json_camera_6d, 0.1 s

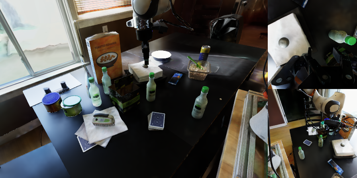R 66 -148 742, 13 81 57, -2 58 -82, 55. Camera 517, -4 -80 -59
{"arm": {"position": [0.066, -0.148, 0.742], "rotation": [0.992, -0.091, -0.092, -0.023, 0.577, -0.816], "gripper": 0.055}}

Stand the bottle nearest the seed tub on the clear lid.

{"arm": {"position": [0.075, -0.136, 0.712], "rotation": [0.959, -0.070, -0.275, -0.182, 0.590, -0.787], "gripper": 0.056}}
